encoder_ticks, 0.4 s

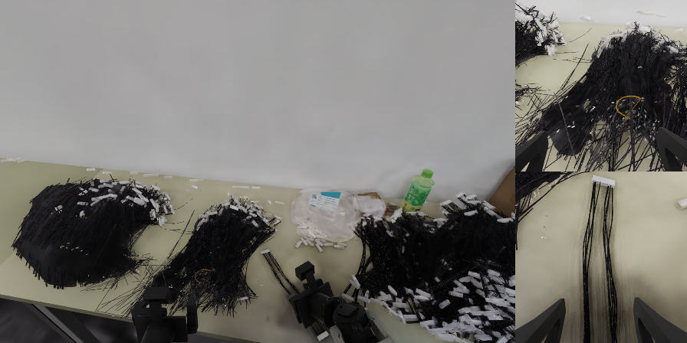R joints 9 -13 19 111 1 -47 14, 507 -52 32, 65 39 -65, 52 -85 0, 55. L joints -31 5 3 -127 5 25 -1, 451 259 124, 95 2 -32, 2 -100 -2, 87. Torso joints -310. Base. Camera 153 59 729, 79 0 -61, 1 -100 0
2152,1905,2263,3308,2057,1508,2206,55,1700,2103,2088,604,2108,2336,2035,87,-310,0,0,2048

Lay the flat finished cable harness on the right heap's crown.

2133,1912,2270,3269,2059,1526,2207,55,1700,2103,2088,604,2108,2336,2035,87,-310,0,0,2048
